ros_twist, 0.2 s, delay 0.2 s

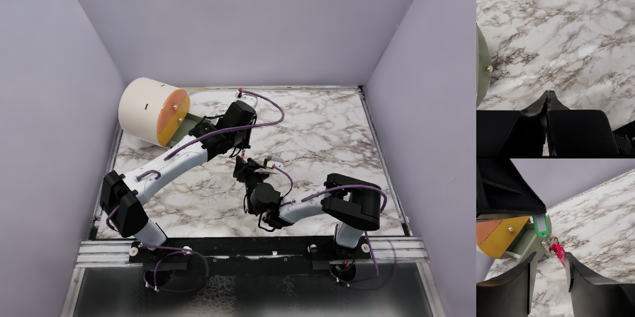R 263 12 190, 100 7 5, 8 -87 -48, 40. L 315 14 245, 69 -34 -64, -36 -93 10, 2. Camera -173 44 954, 50 -1 -87, -2 -100 0

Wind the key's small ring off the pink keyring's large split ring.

right_twist: {linear: {x: -0.002, y: 0.001, z: 0.000}, angular: {x: -0.01, y: -0.01, z: 0.00}}
right_gripper: {position: 0.040}
left_twist: {linear: {x: 0.000, y: 0.000, z: 0.003}, angular: {x: 0.00, y: 0.00, z: 0.00}}
left_gripper: {position: 0.000}
